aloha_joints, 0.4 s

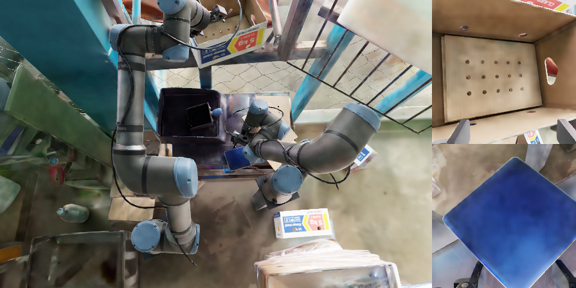R joints -63 -86 -152 -39 113 -105, 235 -216 619, -27 32 -91, 76 65 0, 70. L joints -114 -114 -43 -87 71 -29, 580 -203 1138, 26 -49 -84, -7 -87 49, 87. Camera -101 50 2031, 28 -11 -95, -36 -93 0
[-1.997, -1.997, -0.750, -1.516, 1.231, -0.500, 0.99, -1.099, -1.505, -2.652, -0.673, 1.967, -1.839, 0.80]

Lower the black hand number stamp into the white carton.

[-1.997, -1.997, -0.750, -1.516, 1.231, -0.500, 1.00, -1.182, -1.382, -2.546, -0.937, 1.956, -1.930, 0.77]
